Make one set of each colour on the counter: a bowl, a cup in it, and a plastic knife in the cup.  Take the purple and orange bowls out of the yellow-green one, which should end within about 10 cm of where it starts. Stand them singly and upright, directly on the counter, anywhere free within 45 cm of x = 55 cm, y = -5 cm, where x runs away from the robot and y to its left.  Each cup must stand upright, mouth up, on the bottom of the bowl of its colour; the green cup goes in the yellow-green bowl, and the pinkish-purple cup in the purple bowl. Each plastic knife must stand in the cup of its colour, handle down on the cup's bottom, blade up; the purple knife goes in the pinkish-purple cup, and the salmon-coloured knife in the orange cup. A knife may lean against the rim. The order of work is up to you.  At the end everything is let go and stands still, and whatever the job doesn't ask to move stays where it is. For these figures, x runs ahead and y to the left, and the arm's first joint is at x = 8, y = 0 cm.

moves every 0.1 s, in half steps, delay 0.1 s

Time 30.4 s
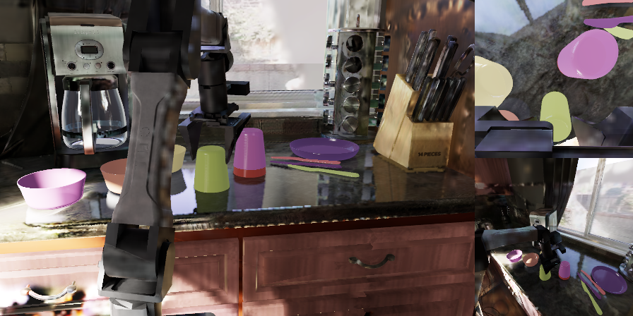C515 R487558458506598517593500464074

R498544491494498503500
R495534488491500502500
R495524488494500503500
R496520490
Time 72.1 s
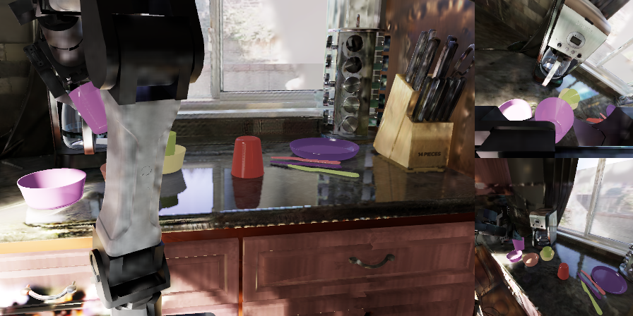C515 R432524443479549585581460543072

R422566469522506545500
R431570461519504545500
R451566458513502540500
R465560459509502536500
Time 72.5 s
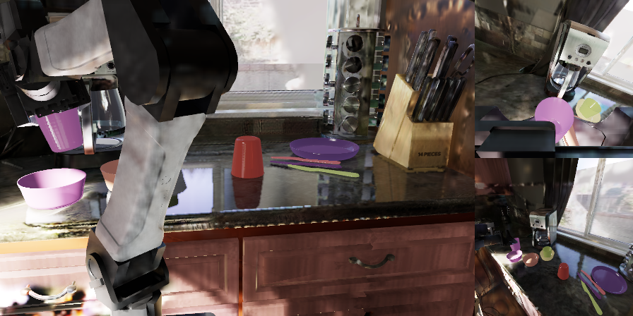C515 R417532439467524591589475539072

R483542472502502523500
R492526486498504510500
R496512496496504504500
R494508497
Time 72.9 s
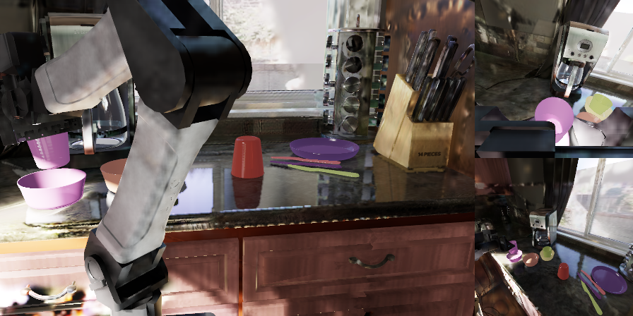C515 R415537435465517592591484537072

R493508498
R492508497
R493508498
R494508500
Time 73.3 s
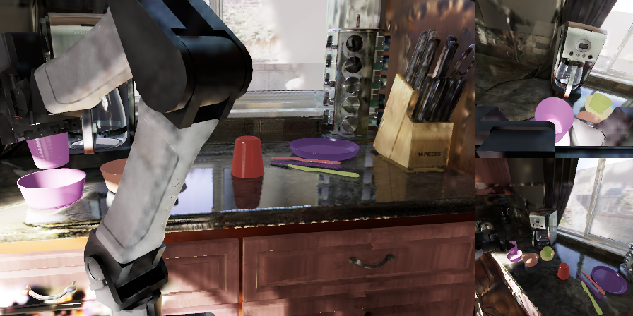C515 R414537434466516592592485537072

R496508501
R496508501
R499506501
hold
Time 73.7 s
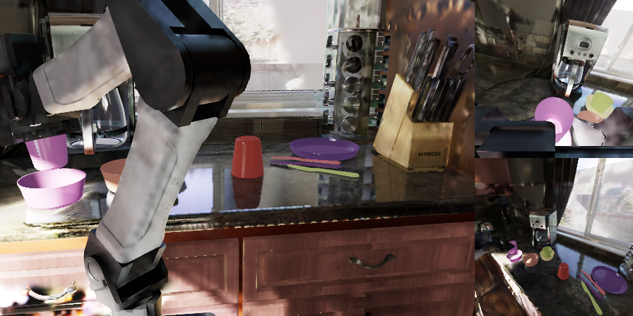C515 R414538434466517592592486537072

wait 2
R498516504499500501490
R498532507494498503490
R497554508491498502490
R500570508490498504490
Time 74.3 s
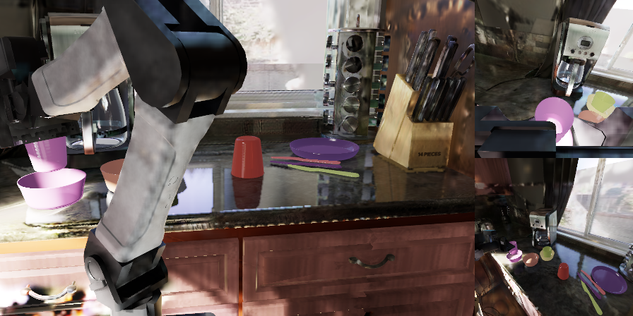C515 R413540435466518592592487536071

R500572506491498502490
R500570500493496501490
R500554500
R501542499
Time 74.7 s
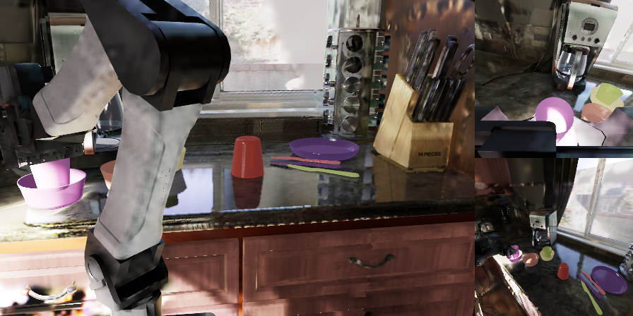C515 R413550436466520592593489536071

R501524499
R501514499
R500508500
R500508500
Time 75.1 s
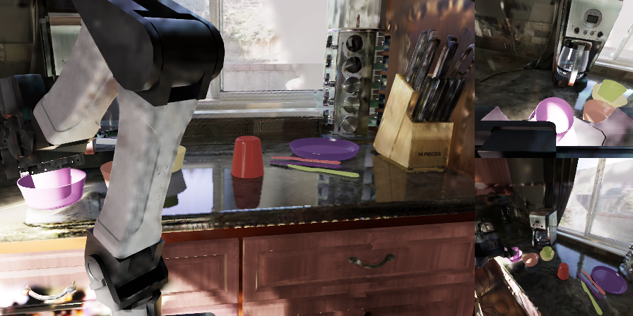C515 R414553436466521592592489537071

R500508500499498501514
R500506500
R501506499
R501504499
hold
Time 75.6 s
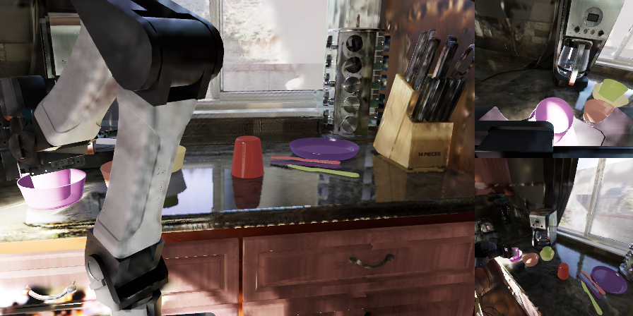C515 R414554436465522591592489537073

hold
hold
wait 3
R508488485
R513478469
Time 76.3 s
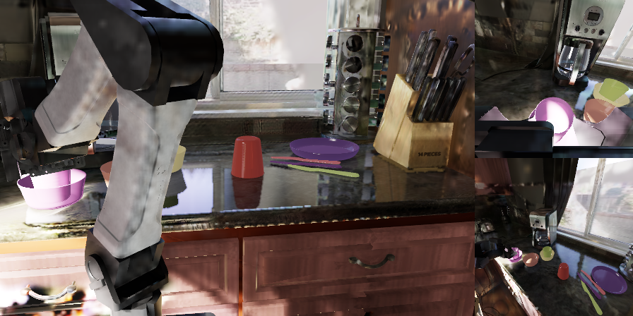C515 R414554436465522591592490538074

R519450447
R519424436
R530384453503508503500
R533346477503514503500
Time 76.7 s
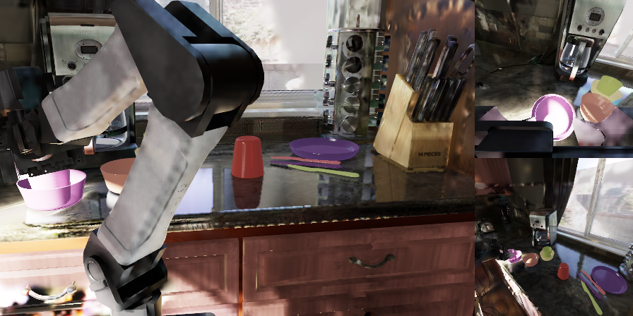C515 R418552426464529589590486541074

R540312517501522501500
R551304540497528500500
R571340574485536492500
R580380595474538486500
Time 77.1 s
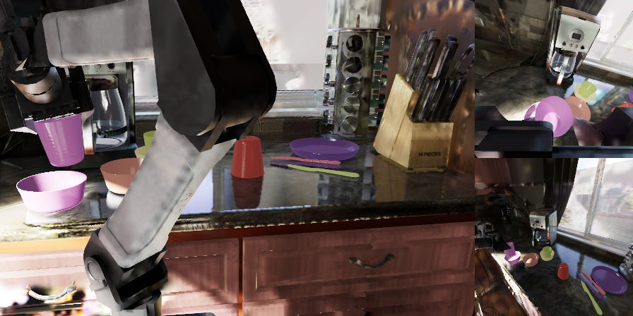C515 R427529427477538590593481532074

R586434608465536489500
R585464612462532494500
R591492607460528501500
R592506603462526506500
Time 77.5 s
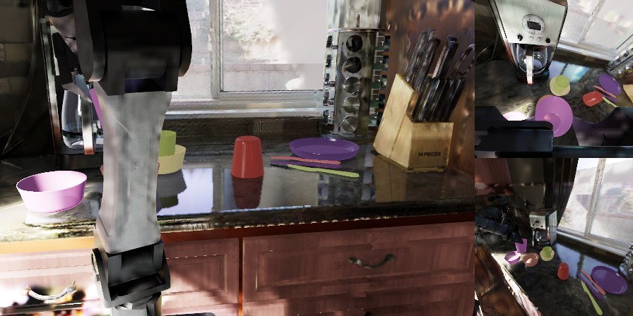C515 R445522445506560580597477510074

R601516592464522511500
R606520588467522514500
R610526578471520519500
R612532574472520520500
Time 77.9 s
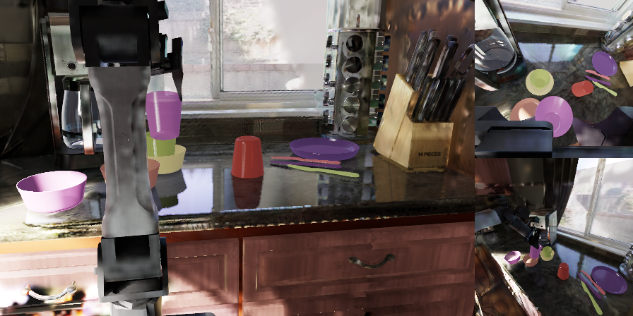C515 R467528460518578560598482494074

R614540564477520522500
R618546560479520522500
R611554547481518523500
R609556541485516522500
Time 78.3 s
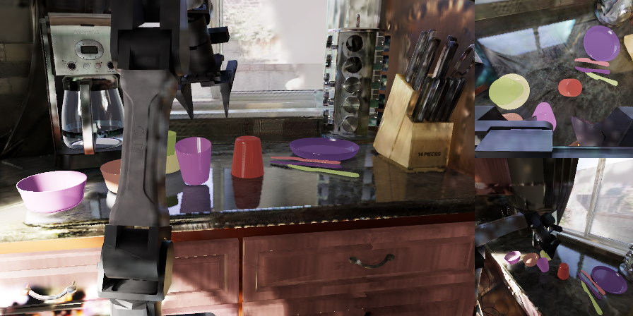C515 R489538469518589542597491478074

R582548530489510518500
R558536525494506514500
R525512518500498508500
R504496516506494503500
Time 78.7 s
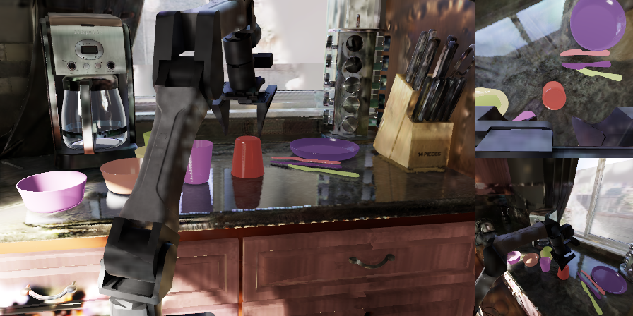C515 R505547472513594531595498467074

R494490508506494500500
R494488508504494499500
R496490504501494499500
R496490504501494499500
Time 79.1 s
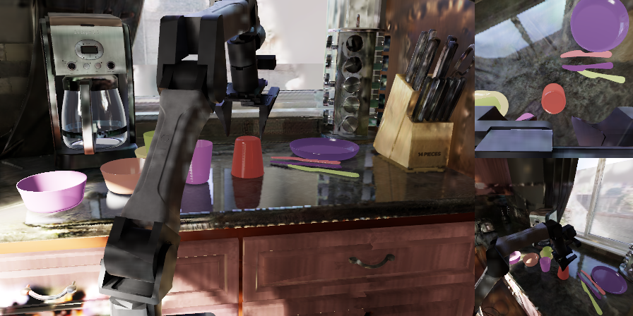C515 R505548473511594532595500468074

R497490506503496497500
R497498506
hold
hold
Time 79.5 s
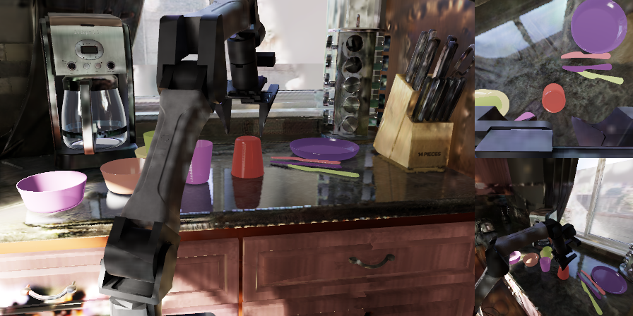C515 R505546473511594533595500469074

R501518510497498500500
R501536516496498501500
R502556523493498501500
R503570527491500502500
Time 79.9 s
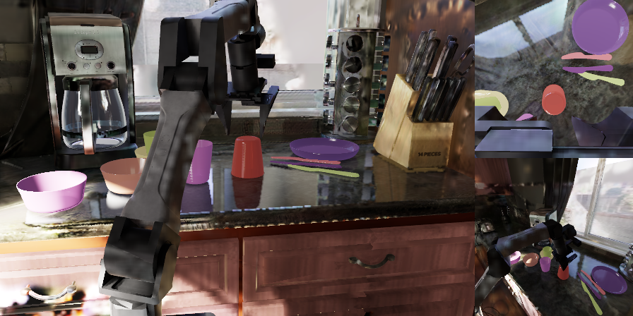C515 R505548475511594534595500470074

R502578523489500502500
R503578521490500504500
R504566516493500501500
R501560510493500501500
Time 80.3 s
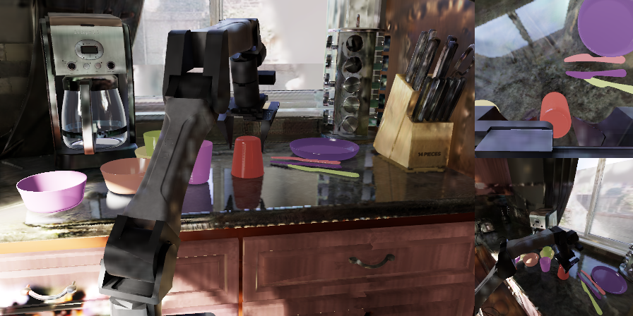C515 R506558480510594532595500470074

R500548500491500502500
R497538494491500502500
R498530491491500502500
R498528491491500502500
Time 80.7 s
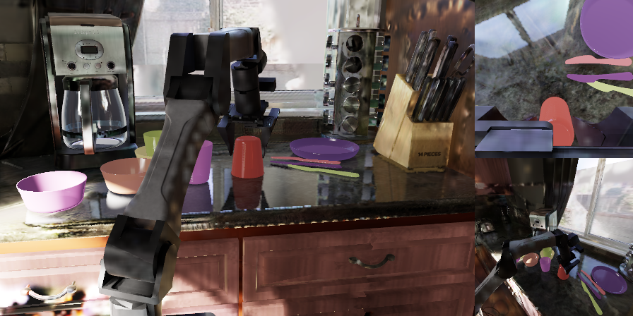C515 R507561481510594532596500470074

R498524491491500502488
R498524491491502502488
R498522491494502503500
R498522491493502501500
